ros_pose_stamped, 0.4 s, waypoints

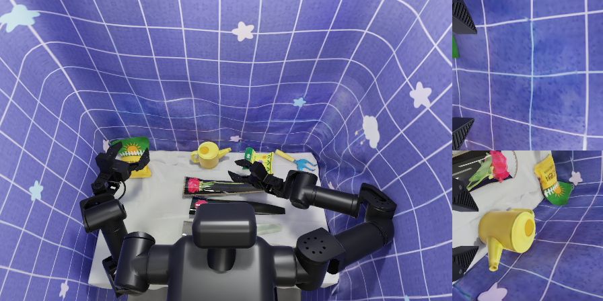R 447 -51 117, 53 69 -49, 82 -56 11, 49. L 485 351 263, 93 -24 -26, -25 -97 -1, 108. Camera -101 -5 1235, 50 -1 -87, 0 -100 1
right_pose: {position: {x: 0.4470, y: -0.0515, z: 0.1171}, orientation: {x: -0.750, y: -0.429, z: -0.465, w: 0.191}}
right_gripper: {position: 0.0494}
left_pose: {position: {x: 0.4847, y: 0.3509, z: 0.2627}, orientation: {x: 0.787, y: -0.104, z: 0.603, w: 0.075}}
left_gripper: {position: 0.1078}

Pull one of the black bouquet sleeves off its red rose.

right_pose: {position: {x: 0.4204, y: -0.1495, z: 0.0905}, orientation: {x: -0.722, y: -0.586, z: -0.315, w: 0.188}}
right_gripper: {position: 0.0556}
